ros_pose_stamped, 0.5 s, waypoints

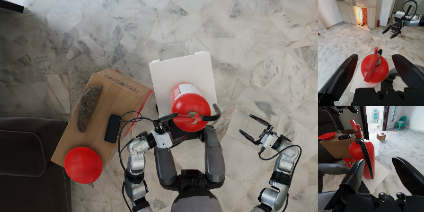R 296 -259 841, 64 70 -31, 75 -66 3, 60. L 357 -9 910, 17 -91 -37, -98 -19 2, 78. Camera 625 -11 1757, -21 7 -97, -19 -98 -3
right_pose: {position: {x: 0.2964, y: -0.2591, z: 0.8408}, orientation: {x: -0.735, y: -0.340, z: -0.540, w: 0.229}}
right_gripper: {position: 0.0596}
left_pose: {position: {x: 0.3568, y: -0.0085, z: 0.9105}, orientation: {x: 0.642, y: -0.520, z: 0.430, w: 0.363}}
left_gripper: {position: 0.0780}

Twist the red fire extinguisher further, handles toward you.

right_pose: {position: {x: 0.2959, y: -0.2660, z: 0.8436}, orientation: {x: -0.736, y: -0.333, z: -0.545, w: 0.223}}
right_gripper: {position: 0.0602}
left_pose: {position: {x: 0.3647, y: -0.0284, z: 0.9190}, orientation: {x: 0.633, y: -0.535, z: 0.428, w: 0.361}}
